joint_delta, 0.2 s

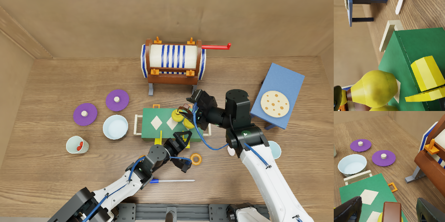R joints 11 83 64 -16 -44 -28, 372 -51 272, 44 80 -41, 88 -47 3, 53. L joints -43 91 29 41 6 93, 287 -53 123, 58 -71 -38, -24 30 -92, 93. Camera 148 -5 869, 33 3 -94, 0 -100 -3

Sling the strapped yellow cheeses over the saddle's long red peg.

R506507490509522519499 L500506505500498500500
